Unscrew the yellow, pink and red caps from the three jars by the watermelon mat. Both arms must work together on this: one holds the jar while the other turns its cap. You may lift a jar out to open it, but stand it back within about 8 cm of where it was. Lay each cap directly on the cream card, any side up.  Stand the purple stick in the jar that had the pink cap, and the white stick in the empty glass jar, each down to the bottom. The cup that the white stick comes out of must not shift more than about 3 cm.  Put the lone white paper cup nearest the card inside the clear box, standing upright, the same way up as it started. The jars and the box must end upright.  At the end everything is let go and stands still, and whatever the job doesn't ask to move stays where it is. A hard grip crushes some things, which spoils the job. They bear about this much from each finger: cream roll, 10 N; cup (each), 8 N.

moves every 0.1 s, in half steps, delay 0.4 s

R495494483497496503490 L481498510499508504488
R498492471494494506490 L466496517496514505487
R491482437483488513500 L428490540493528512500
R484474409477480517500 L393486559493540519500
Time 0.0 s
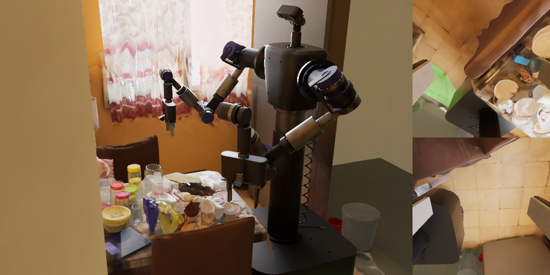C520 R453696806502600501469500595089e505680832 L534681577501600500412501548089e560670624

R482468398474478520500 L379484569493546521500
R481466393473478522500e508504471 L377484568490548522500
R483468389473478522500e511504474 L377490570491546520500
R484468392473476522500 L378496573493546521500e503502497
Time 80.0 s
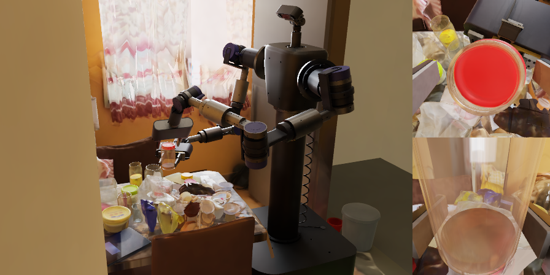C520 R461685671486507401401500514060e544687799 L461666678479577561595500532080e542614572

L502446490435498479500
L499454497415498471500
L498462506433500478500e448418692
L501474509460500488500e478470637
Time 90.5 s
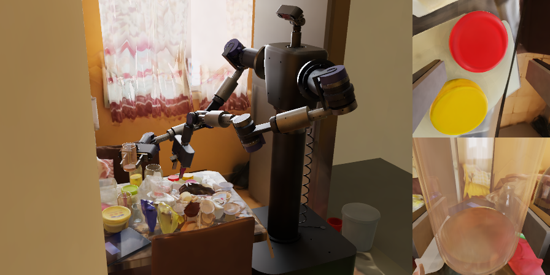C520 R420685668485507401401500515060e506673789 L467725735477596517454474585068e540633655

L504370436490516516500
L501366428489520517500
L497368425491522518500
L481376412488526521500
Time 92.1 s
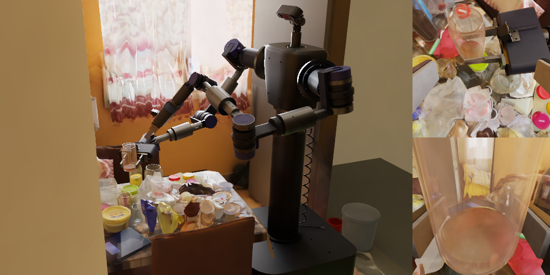C520 R420685668485507401401500515060e506673789 L440651671439578517527500596082e534612587

Le501512504
hold
hold
hold
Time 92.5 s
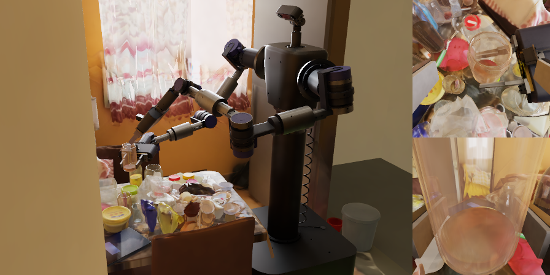C520 R420685668485507401401500515060e506673789 L428655668438577518527500596082e533613590

L495510502
L490520505
L483540513
L476558519
L475556516
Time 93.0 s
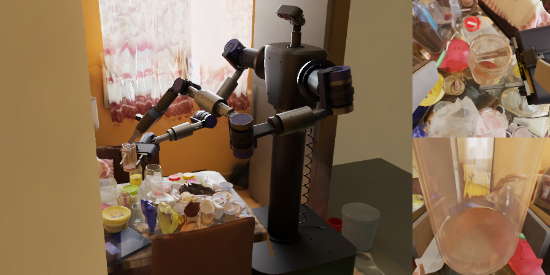C520 R420685668485507401401500515060e506673789 L427655669438577518527500596082e533614591

L476544513
L485526507e501522520
L490514505e502518513
L497508503
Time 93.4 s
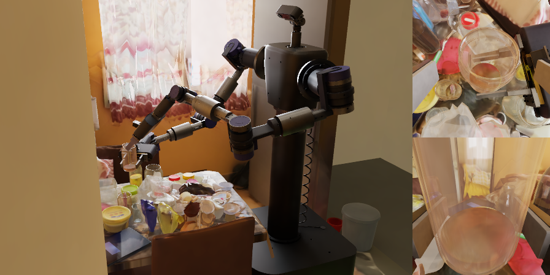C520 R420685668485507401401500515060e506673789 L423664671438577518527500596082e532617595

hold
hold
hold
L500502500500502500495
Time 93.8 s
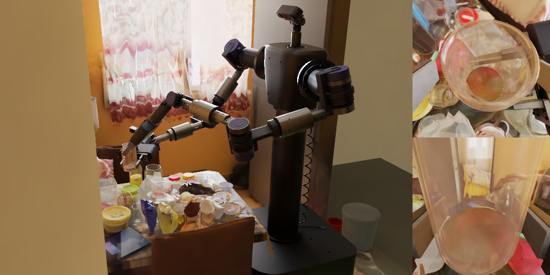C520 R420685668485507401401500515060e506673789 L420670672439577517527500596082e532620600

L500500500500502500495
L500500500500500500490
L500500500500500500490
L500500500500500500490
L500500500500500500490
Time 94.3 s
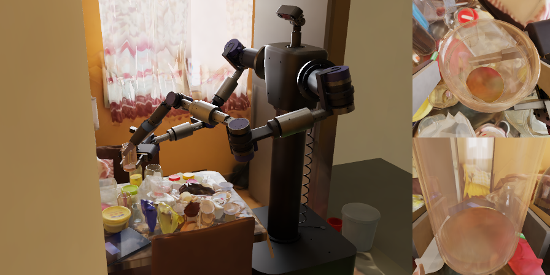C520 R420685668485507401401500515060e506673789 L420670673439577517528501596079e532621600

L500500500500500500490
L500500500500500500495
L500500500500500500495
L500500500500500500495
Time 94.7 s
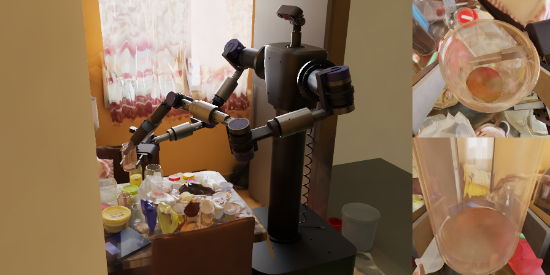C520 R420685668485507401401500515060e506673789 L420670673439577518528501596065e532621600

L500500500500500500505
hold
hold
R500500500500500500526
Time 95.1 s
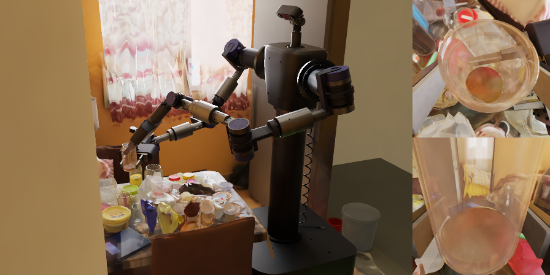C520 R420685668485507401401500515060e506673789 L420670673439577518528501596065e532621600

R500500500500500500526
R500500500500500500511
hold
hold
hold
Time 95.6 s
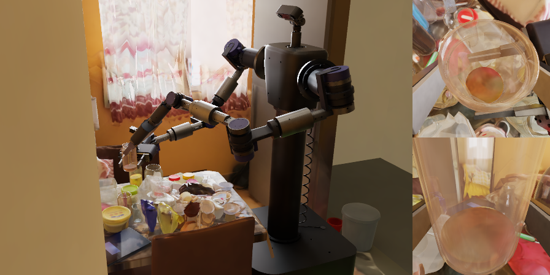C520 R420685668485507401401500515079e506673790 L420670673439577518528501596065e532621600

R503498514
R504498529
R510498561
R515494588502502501500
R538486590514516497500
R560476581526530492500
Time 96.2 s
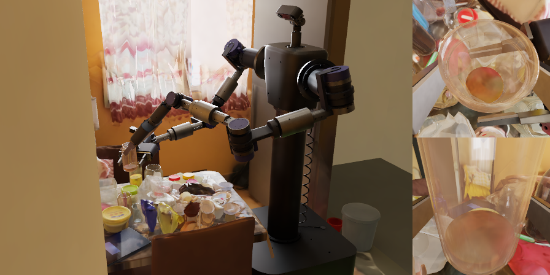C520 R420684669486507401401499514085e508675792 L420670673439577518528501596065e532621600

R581472565533536491500 L491506490
R590472552538540490500 L481510482
R597476537536542490500e619510454 L462522463
R605480521533542486500e627494412 L447532447
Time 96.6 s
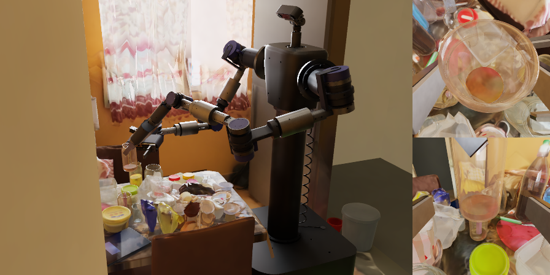C520 R425680687477514404403502523085e518683804 L420670673439577518528501596065e532621600

R604488508528540482500 L455548454
R598488499523538485500 L466564464
R572492496517526489500e537484456 L487570483
R546492495509514493500e484500492 L500570494e513544517
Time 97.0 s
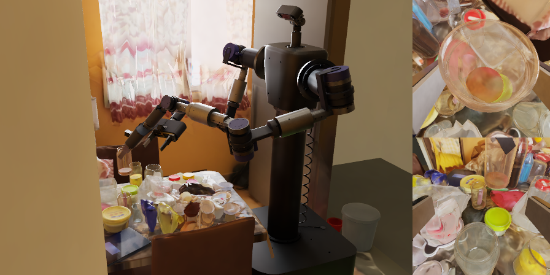C520 R445675697453541422415501552085e540688805 L413673667438577518528501596065e532621600

R515496501506506500500 L505572498e514546520
L506572500
Re453512523 L503574499
Re440514531 L502578501
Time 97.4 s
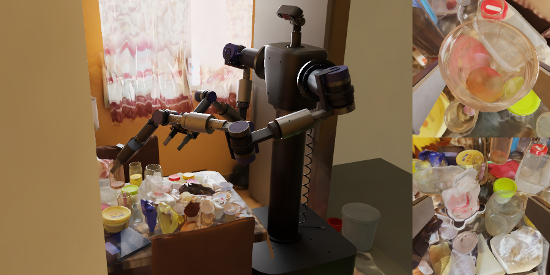C520 R463674696442557442429501571085e556684791 L408686660438577518528500596065e533625603

R495500502 L502560501
L501542503
Re451508525 L501526503
Re440510529 L502512501
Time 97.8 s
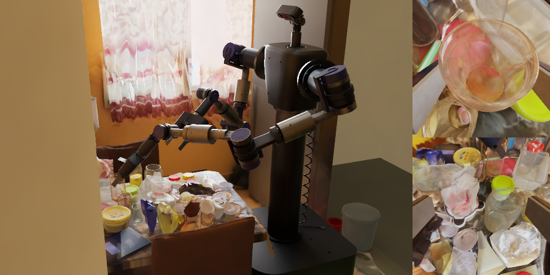C520 R465673696441558444431500572085e551685793 L408702660438577518528500596065e535633607

L500504500
Le501506509
hold
hold
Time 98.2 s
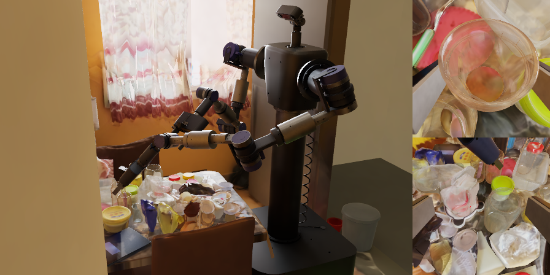C520 R465673696441558444431499572085e546686795 L408710660438577518528501596065e536636611

hold
hold
hold
hold
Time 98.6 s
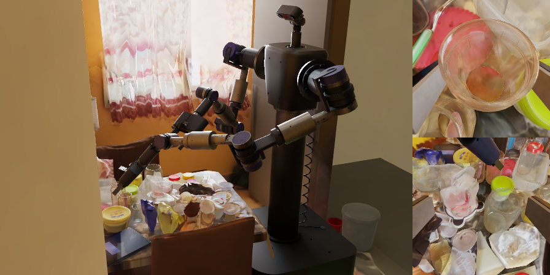C520 R465673696441558444430499572085e544686796 L408710660438576518528500596065e537637611

hold
hold
R515506501501500498500 L500500500500500500514
R532510501501502496500 L500502500500500500509
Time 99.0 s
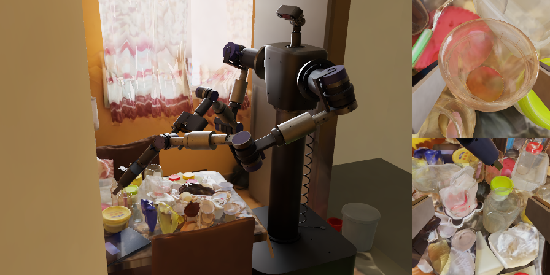C520 R464673696441558444430499572085e543687797 L408710660438577518528500596065e537637611

R561522503504504495500
R588532504506504494500e527508518
R600538504507504492500e522508521 L503492499
R602538505509504493500 L507484498
R601540509507502492500 L512468496
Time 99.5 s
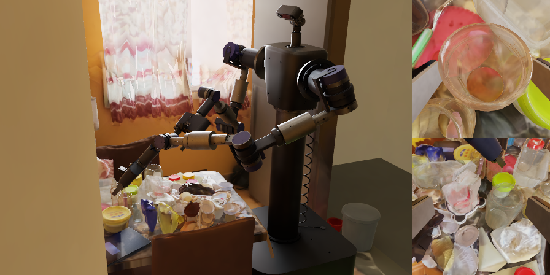C520 R469675697441560445431500573085e545687797 L408710660438577518528500596075e537637611

R603544510506502494500e535506526 L515454493
R595550515506502494500e519508537 L520426490
R586550516506498496500 L524402492
R577554522 L540404472501486496500
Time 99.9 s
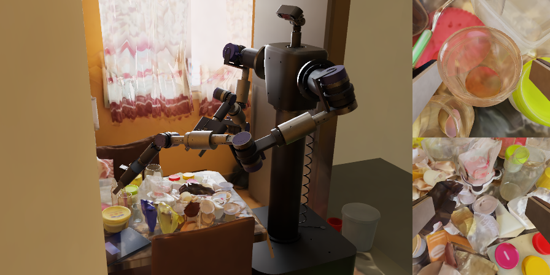C520 R491683698444566450434500575085e554688801 L409708661439577518529500596074e537637609

R571556526503496499500 L559414455503472491500e514500456
R568560529503494499500e510508567 L576450438505460487500e521518465
R566562530501494498500e505506568 L587482429508448484500
R559560530503494499500 L592496427507446481500
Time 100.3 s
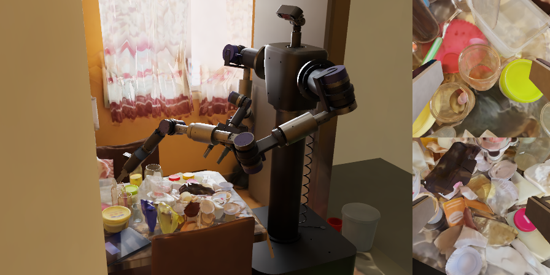C520 R510693701446570453434500576085e562689808 L415692659439577517526499596074e538634599

R557558529503494499500 L590498426507444481500
R541540521 L590498428506444483500e520530492
R527526514 L592498429506446483500e520534497
R512512507 L592500427509446482500
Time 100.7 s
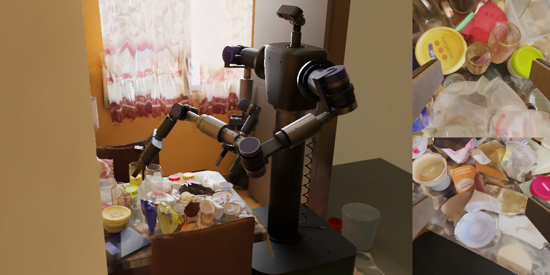C520 R525706707449571452432500573085e566690822 L432682645445584502492493599074e542636590

R504504501 L591498431509446482500
L591500431509444482500
L591502431509444482500
L590518433508446484500e530542498
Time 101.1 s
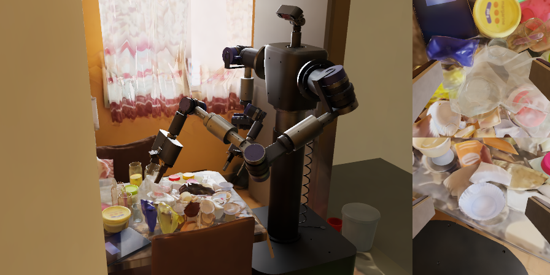C520 R532713710450571451430500572085e569690830 L452681629460591485450492586074e545641588

L588532438507448488500e540554502
Re512496502 L582552451505452491500
Re514496503 L573566458506458494500
L564572464506464496500
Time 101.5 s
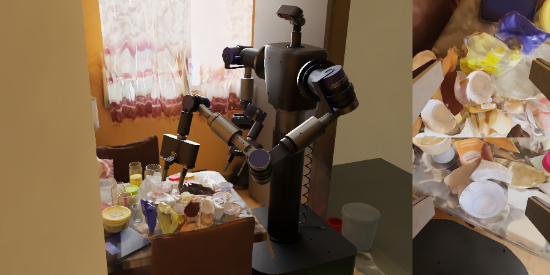C520 R533714711450571451430500571085e569690830 L472682613481596479417496556074e550646585

L558574470503466497500
L539554480501476498500e543540505
L524532487501488498500e529526508
L512516496
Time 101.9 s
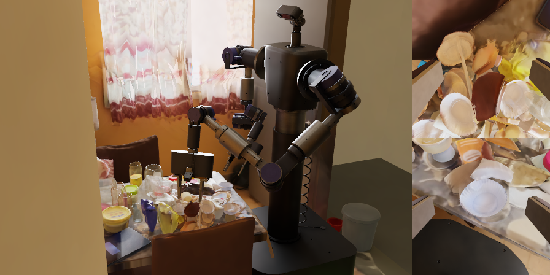C520 R533714711450572451430500571085e570690830 L489693603494598480403499524074e560657584

L504504501
L500500500
hold
hold
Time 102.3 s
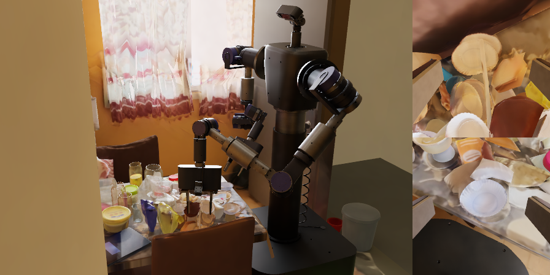C520 R533714711450572451430500571085e570690830 L497703598499598479400501509074e568664583

R496506499 L499508502497496501495
R491514495 L501516504496494501495
R483530489 L500532506491492501495
R476542485 L500546506487490502495
R476542483 L500546500492492499495
R478540484 L499542496496496499495
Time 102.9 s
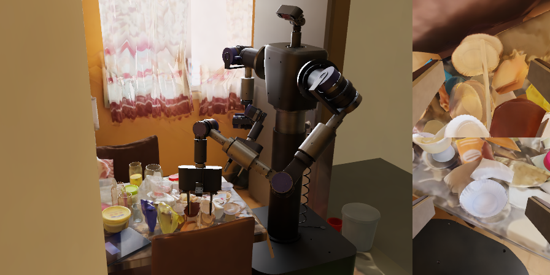C520 R533715710450572451430500571085e570690830 L497704598499598479400500506071e569664584

R482532485 L500530494498498499495
R485524488 L501518496500500500495
R490514492e504500495 L501508498500500500495
R494508494e508498495 L501502498500500500495e504506508
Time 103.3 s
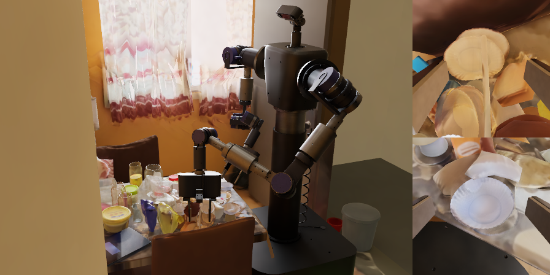C520 R529723707450572451430500571085e567690830 L496713599500596472400500501064e570667587

R499504497 L500500500500500500495e504506508
L500502500500500500495
R500500500500500500495 L500502500500500500495
R500500500500500500495 L500500500500500500495
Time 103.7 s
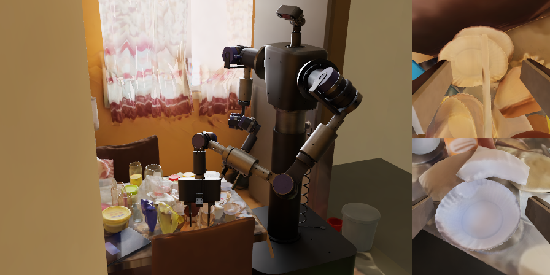C520 R525728705450571451430500571085e565691829 L496716599500596472400500500057e571668587

R500500500500500500495 L500500500500500500495
R500500500500500500495 L500500500500500500495
R500500500500500500495 L500500500500500500495
R500500500500500500495 L500500500500500500495
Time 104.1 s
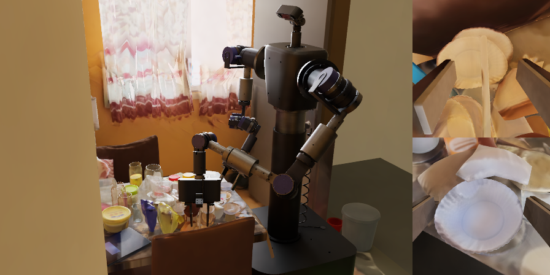C520 R525728704450572451430500571082e565691828 L496716599500596472400500500050e571668588

R500500500500500500495 L500500500500500500495
R500500500500500500495 L500500500500500500495
L500500500500500500495
L500500500500500500495
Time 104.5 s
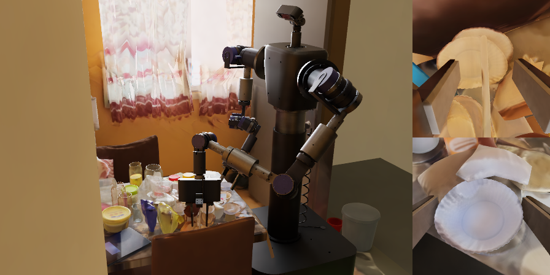C520 R525728704450572451430500571074e565691828 L496716599500596472400500500044e571668588

L500500500500500500495
L500500500500500500495
L500500500500500500495
L500500500500500500495
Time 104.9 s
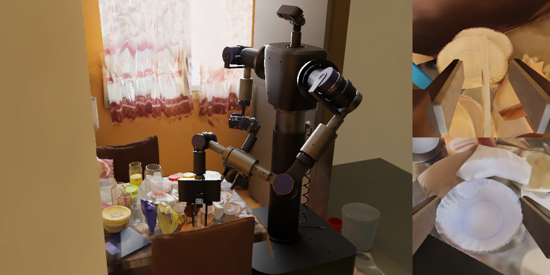C520 R525728704450572451430500571070e565691828 L496716599500596472400500500037e571668588

L500500500500500500495
L500500500500500500495
L500500500500500500495
L500500500500500500495
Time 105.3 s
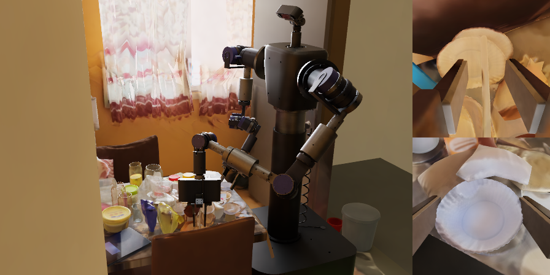C520 R525728704450572451430500571070e565691828 L496716599500596472400500500030e571668588

L500500500500500500495
L500500500500500500495
hold
hold
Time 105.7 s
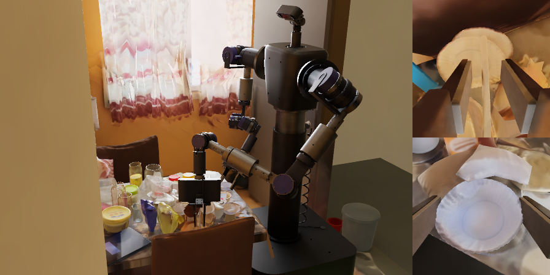C520 R525728704450572451430500571070e565691828 L496716599500596472400500500023e571668588

hold
hold
hold
hold
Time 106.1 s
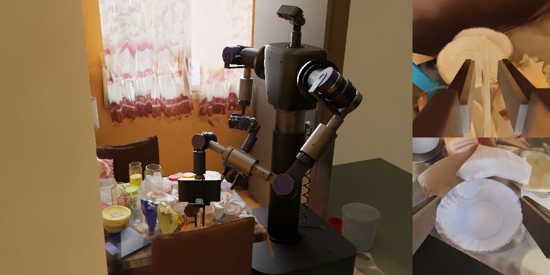C520 R525728705450571451430500571070e565691829 L496716599500596472400500500019e571668588

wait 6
R503498503
R506496506
R509486510
R512474513
R508458507
R502446501
R501458498
R501474498
R500488500
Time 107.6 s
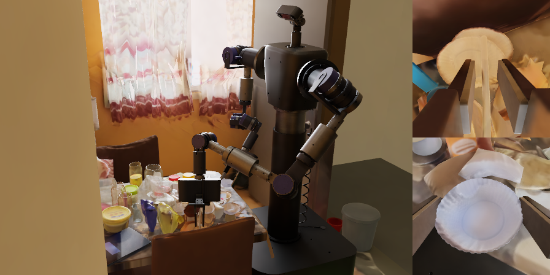C520 R527724707450572451430500571069e567690829 L496716599500596472400500500019e571668588

hold
hold
hold
R493488495500502500500 L501504498
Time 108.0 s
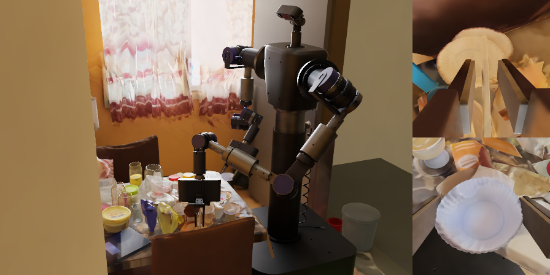C520 R527716707450572451430499571069e568690827 L496716599500596472400500500019e571668588

R486478491500504500500 L501508496
R466456483500508500500 L502518494
R445436480500512500500 L503526492500498500500
R421430482498512499500 L502522494
R403432486498512499500e438500431 L501518496
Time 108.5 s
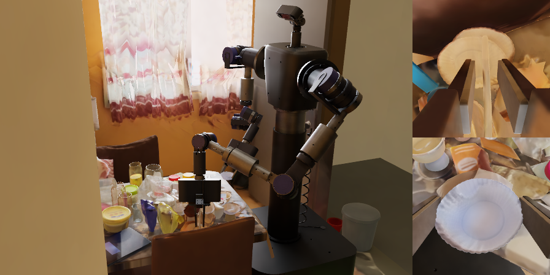C520 R527715706450572452431500572069e568690825 L497717599500596472400500500019e572668588

R393440491499514502500e421498435 L503512497
R388446491499512502500 L501510498
R386456497497512501500 L500506500
R383464500497514501500 L502506501
